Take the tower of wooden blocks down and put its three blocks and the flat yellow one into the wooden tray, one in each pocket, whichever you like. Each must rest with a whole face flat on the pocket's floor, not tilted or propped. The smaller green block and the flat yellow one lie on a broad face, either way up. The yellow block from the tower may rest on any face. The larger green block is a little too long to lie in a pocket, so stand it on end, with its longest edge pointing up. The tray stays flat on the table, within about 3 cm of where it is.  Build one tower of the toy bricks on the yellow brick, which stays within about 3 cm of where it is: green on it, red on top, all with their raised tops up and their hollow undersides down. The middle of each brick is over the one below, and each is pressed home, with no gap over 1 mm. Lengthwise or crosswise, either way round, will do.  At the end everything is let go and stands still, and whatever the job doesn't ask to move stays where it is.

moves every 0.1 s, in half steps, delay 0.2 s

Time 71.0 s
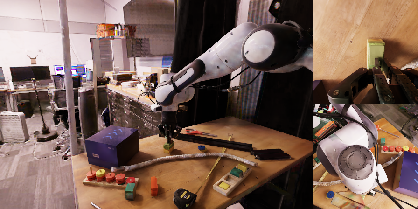C515 R511607457501600499585498448007e574498366

R502518504
R500514504
R502514502
R502514502
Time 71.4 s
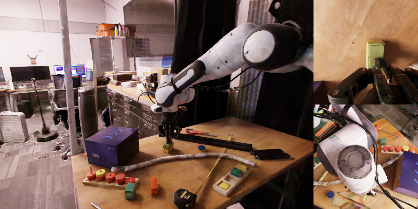C515 R510608458500600500585500448007e574498366

R502514502
R502514502
R502514502
R502514502
R502514502
R502514502
R502512502
R502506504
R502498504
R500484504
R500472506
R500468506
R500464506
R500434504
R502408504
R500406490496504500540
R499416478492508502540
R491440432484524507540
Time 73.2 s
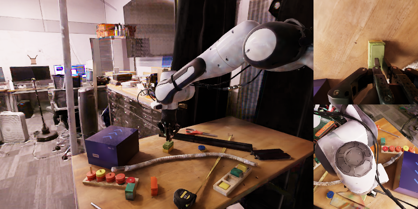C515 R510603459500600502585501448008e574496365

R482462393475538513540
R475474343469554521540
R472476309465566527540
R473472293467574533539
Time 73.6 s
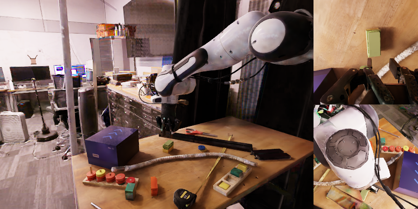C515 R507597451494600495579502438038e576491361

R477468283471578535531
R485468281474578537522
R489470279478578537514
R498488302487570533506
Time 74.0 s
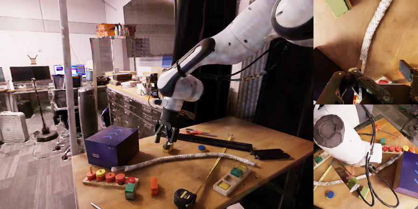C515 R498597424470594483552501414071e581481350

R503504324491562530500
R511528376497542520500
R511544420501526512500
R502536464502510508500
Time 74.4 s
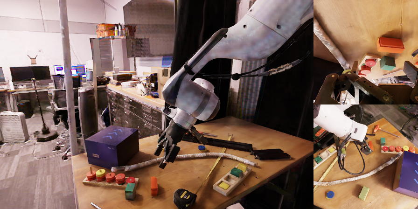C515 R494599396447584490517498401081e585471335

R491524488502502506500
R478506501502498506500
R472494505502498506500
R470486505500498506500
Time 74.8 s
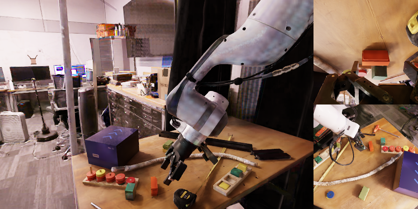C515 R498607388445584495508499400081e584470332

R468482505500498506500
R466482505500496506500
R466482505500496506500
R470484503500498506500
